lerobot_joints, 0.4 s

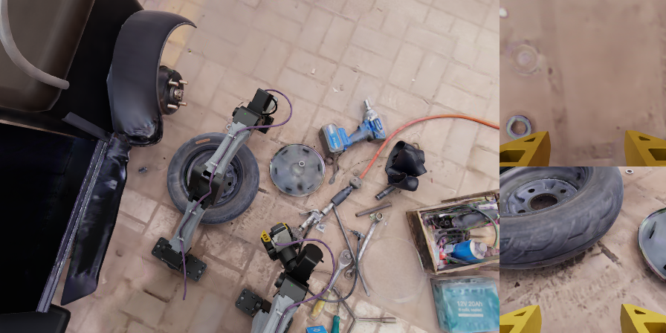R joints -2 60 30 -19 -51 -40, 252 -57 152, 45 75 -48, 85 -52 -2, 42. L joints 0 150 141 -59 1 0, 589 174 63, 38 -2 -93, 0 -100 2, 39. Camera 197 -24 1295, 17 12 -98, 50 -86 -1
{"right_j1.pos": -2.2, "right_j2.pos": 59.6, "right_j3.pos": 29.8, "right_j4.pos": -19.1, "right_j5.pos": -50.6, "right_j6.pos": -40.2, "right_grip.pos": 45, "left_j1.pos": 0.0, "left_j2.pos": 149.7, "left_j3.pos": 141.4, "left_j4.pos": -59.3, "left_j5.pos": 0.8, "left_j6.pos": 0.0, "left_grip.pos": 42}

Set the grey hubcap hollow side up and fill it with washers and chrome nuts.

{"right_j1.pos": -2.2, "right_j2.pos": 59.6, "right_j3.pos": 29.8, "right_j4.pos": -19.1, "right_j5.pos": -50.5, "right_j6.pos": -40.2, "right_grip.pos": 46, "left_j1.pos": 3.2, "left_j2.pos": 147.6, "left_j3.pos": 135.8, "left_j4.pos": -56.1, "left_j5.pos": 0.6, "left_j6.pos": -0.1, "left_grip.pos": 43}
